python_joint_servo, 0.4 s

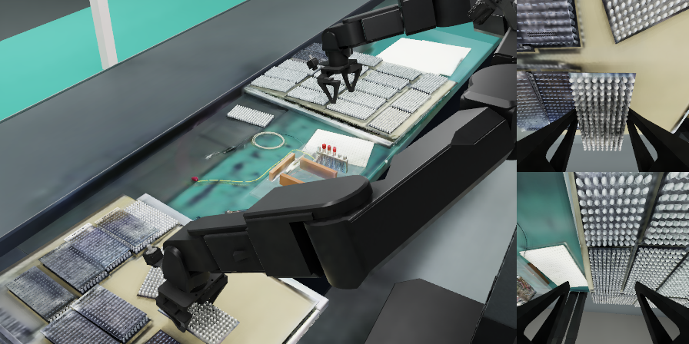R joints -70 44 90 -70 -98 -31 81, 470 -331 88, -25 10 -96, -14 -99 -7, 98. L joints 80 -73 -112 75 93 -4 -58, 380 534 92, 1 1 -100, -11 -99 -1, 67. Camera -34 1019 892, 40 -69 -61, -86 -50 0
right.servo_j([-1.222, 0.774, 1.579, -1.227, -1.710, -0.546, 1.407])
right.gripper.move(0.098)
left.servo_j([1.401, -1.274, -1.963, 1.316, 1.620, -0.064, -1.012])
left.gripper.move(0.067)

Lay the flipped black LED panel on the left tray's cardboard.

right.servo_j([-1.254, 0.766, 1.648, -1.214, -1.744, -0.532, 1.382])
right.gripper.move(0.100)
left.servo_j([1.387, -1.267, -1.968, 1.305, 1.624, -0.075, -1.006])
left.gripper.move(0.056)
